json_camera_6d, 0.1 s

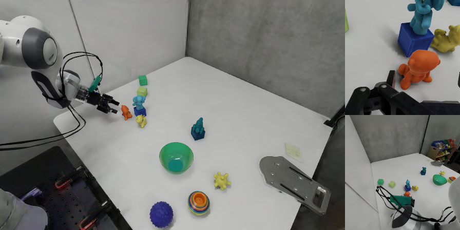R -311 -39 1020, 84 38 39, 14 54 -83, 88. Camera 750, 2 -72 -69
{"arm": {"position": [-0.311, -0.039, 1.020], "rotation": [0.521, -0.751, -0.406, 0.138, 0.544, -0.828], "gripper": 0.088}}

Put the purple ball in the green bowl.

{"arm": {"position": [-0.311, -0.037, 0.968], "rotation": [0.570, -0.655, -0.497, 0.082, 0.647, -0.758], "gripper": 0.088}}
